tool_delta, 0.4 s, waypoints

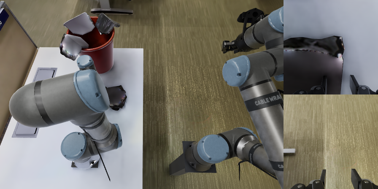R 391 566 530, 2 88 47, 100 -1 -4, 44. L -271 965 538, 0 100 0, -95 0 32, 41. Camera 1763, 1 88 48, 100 -1 0

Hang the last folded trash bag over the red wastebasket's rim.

R500500500500500500501 L500500505500500500501
